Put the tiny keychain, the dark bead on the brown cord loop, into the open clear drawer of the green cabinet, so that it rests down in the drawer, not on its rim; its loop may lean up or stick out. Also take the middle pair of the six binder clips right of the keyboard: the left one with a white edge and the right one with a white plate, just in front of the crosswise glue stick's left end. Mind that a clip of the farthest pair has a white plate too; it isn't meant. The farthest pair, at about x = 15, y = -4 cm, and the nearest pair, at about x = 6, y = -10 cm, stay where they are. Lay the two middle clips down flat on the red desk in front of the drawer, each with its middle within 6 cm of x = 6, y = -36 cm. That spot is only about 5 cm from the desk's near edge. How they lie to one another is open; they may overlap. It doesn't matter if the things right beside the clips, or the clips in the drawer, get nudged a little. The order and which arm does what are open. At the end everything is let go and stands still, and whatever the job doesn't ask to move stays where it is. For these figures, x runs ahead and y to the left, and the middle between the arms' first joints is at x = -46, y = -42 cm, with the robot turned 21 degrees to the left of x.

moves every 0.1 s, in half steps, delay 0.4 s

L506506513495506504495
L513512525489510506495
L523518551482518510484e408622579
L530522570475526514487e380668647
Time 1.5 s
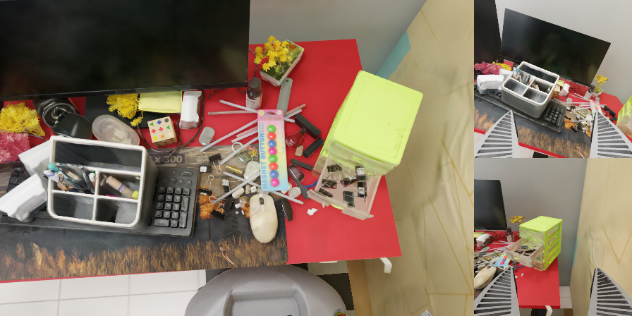C570 R587648243495538592600498506119e574605080 L454647234493538592594472519119e480605073

L543520591473536520478
L539522599471540522485e251586742
L523508575478526518493e271514685
L519528582467530521485e244458732
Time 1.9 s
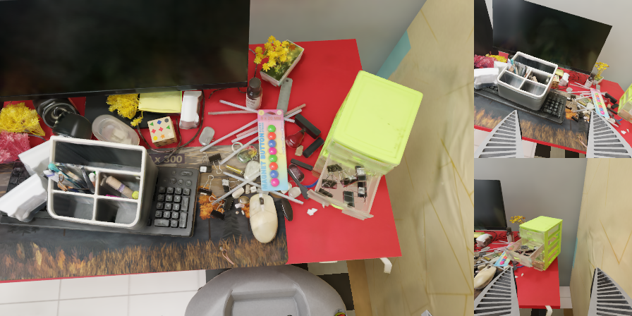C570 R587648243495538592600498506119e574605080 L456653239498549587596478514103e470618082

L520546599453540530485e194362793
L518564625442546536477e194270854
L492582642433546545486e255242899
L436608652427532554480e351244897
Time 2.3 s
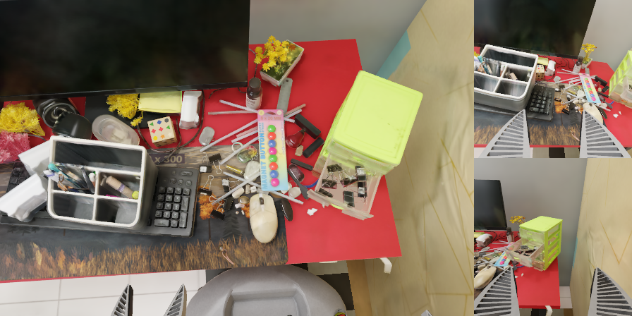C570 R587648243495538592600498506119e574605080 L465657251510558581599483500079e446634111

L386614670430516561488e446270872
L367612685437504557485e521304830
L376606693443498550492e578330799
L399590685452496541489e611340760
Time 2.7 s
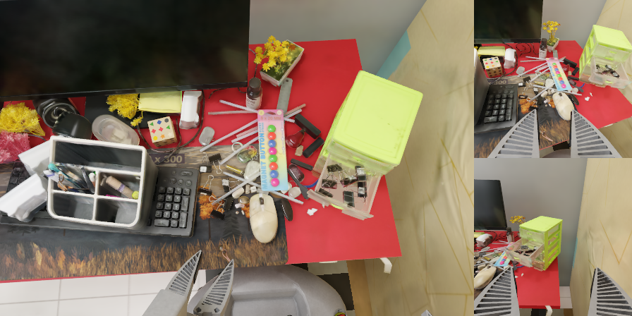C570 R587648243495538592600498506119e574605080 L490664263531570565595485472047e419625147

L432572670461498534494e640342727
L453544633472498524495e633360673
L471518602482498516500e619378623
L484488566494498508500e571424563
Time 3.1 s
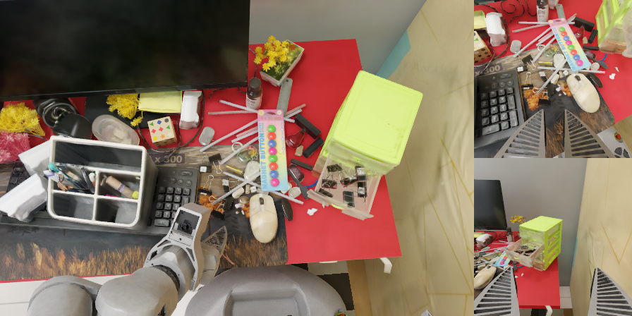C570 R587648243495538592600498506119e574605080 L485686282520590538594493467026e419605189

L500474538
L501490510
L497498503
L497500503
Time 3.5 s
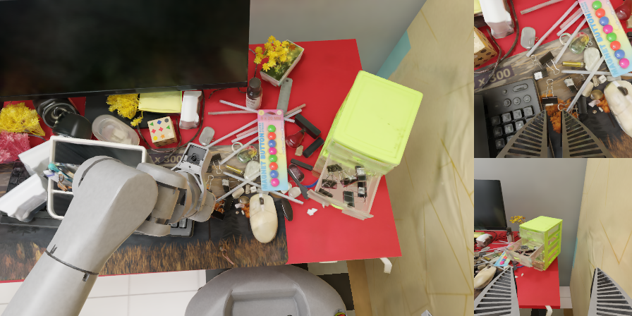C570 R587648243495538592600498506119e574605080 L478697300508597521594500467020e437587216

L497500503
hold
hold
hold
L501512508
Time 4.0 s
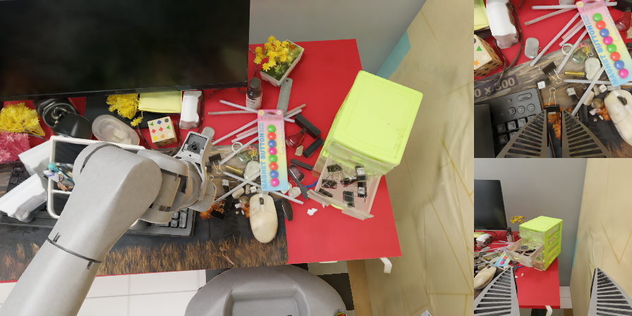C570 R587648243495538592600498506119e574605080 L479695303508597522595500467020e440583218

L503524516500498500500
L509536528
L512544536500496500500
L511538528
L511530515
L506526504
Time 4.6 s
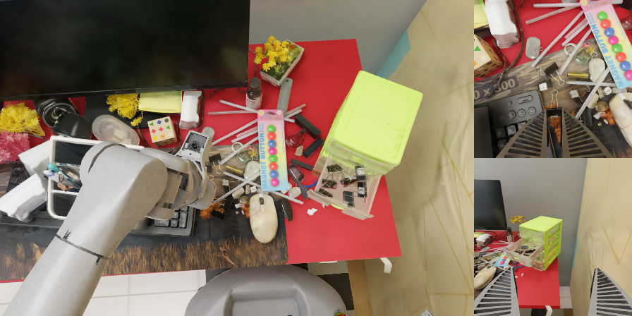C570 R587648243495538592600498506119e574605080 L478699305507597522595500468020e444583219

L503520501
L502514499500500500495
L501508497500500500495
L501506497500500500493
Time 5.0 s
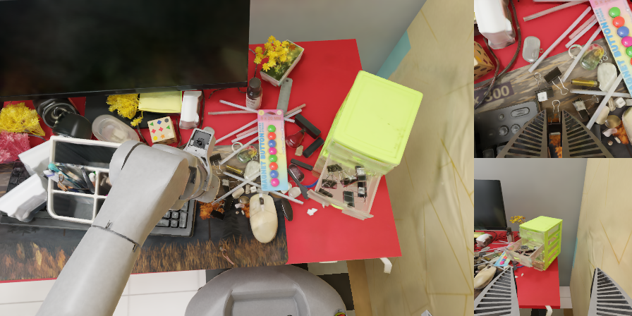C570 R587648243495538592600498506119e574605080 L479707309507597522595500470020e455582223

L501504497500500500494
L501504497
L501502497e501492502
L501502496e501492502
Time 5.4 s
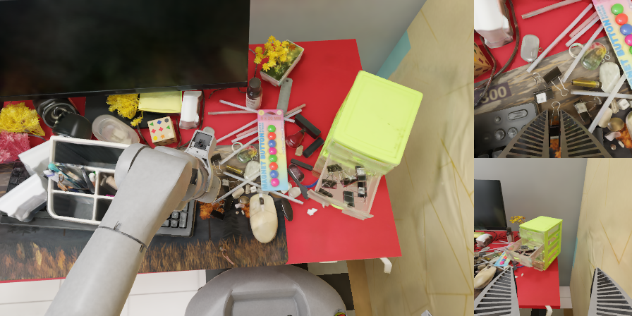C570 R587648243495538592600498506119e574605080 L480709309507597523595501470013e457582223

hold
L502490499
L503478503
L501460504
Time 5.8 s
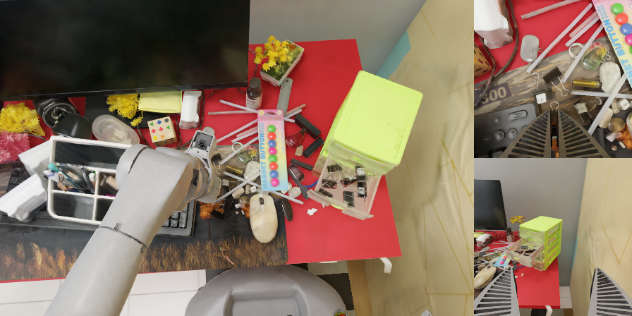C570 R587648243495538592600498506119e574605080 L480709309506597523595501469008e457582223

L503446503
L502452499
L499464498
L501482497
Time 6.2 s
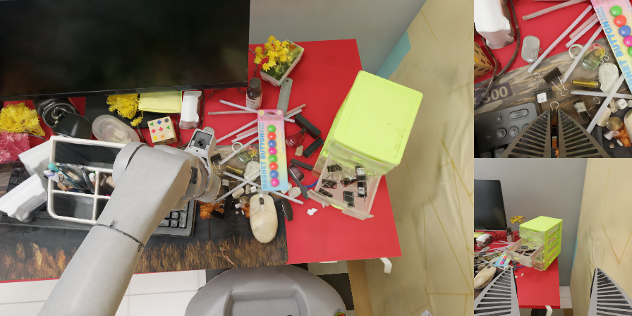C570 R587648243495538592600498506119e574605080 L480706310506597523595501470008e456580223

L502494499
L503498497
hold
L503500497
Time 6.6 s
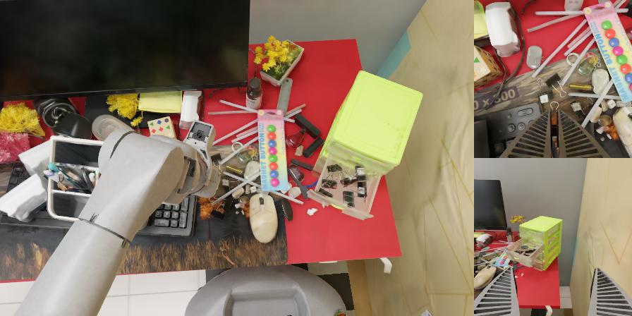C570 R587648243495538592600498506119e574605080 L480699310506597523595501470008e452578223

L505500496
hold
hold
hold
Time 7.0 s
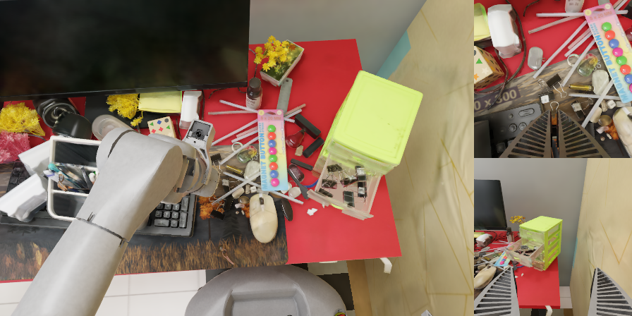C570 R587648243495538592600498506119e574605080 L479698310506597523595501470008e452577223

hold
L516492491
L532486483
L563482462
